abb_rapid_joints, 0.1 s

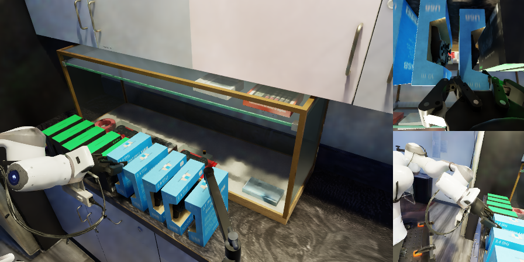R joints 87 80 -81 -153 152 146 -73, 497 -194 164, 75 -45 -48, 52 86 0, 55. Camera -252 -552 793, 83 8 -56, 6 -100 -6
MoveAbsJ [87.4,79.6,-81.4,-152.8,151.9,145.6,-72.9], vmax, fine, tool0;
g_MoveTo 54.8;

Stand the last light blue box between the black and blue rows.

MoveAbsJ [87.6,80.0,-78.8,-153.0,154.9,145.8,-73.8], vmax, fine, tool0;
g_MoveTo 15.1;
